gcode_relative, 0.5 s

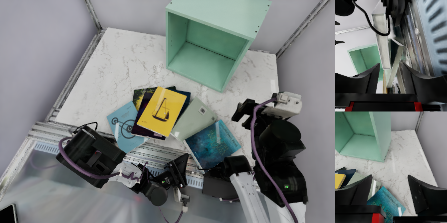R 194 -301 250, 98 -6 -21, -7 -100 -3, 81. L 15 -120 51, 63 -74 -23, -7 24 -97, 51. Camera -93 -68 717, 41 9 -91, 21 -98 0

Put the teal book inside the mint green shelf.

T1 G91 G1 X0.0 Y0.0 Z0.0 A0.0 B0.0 C0.0 S80.5
T2 G91 G1 X0.6 Y-0.2 Z0.1 A0.1 B0.1 C0.2 S51.3
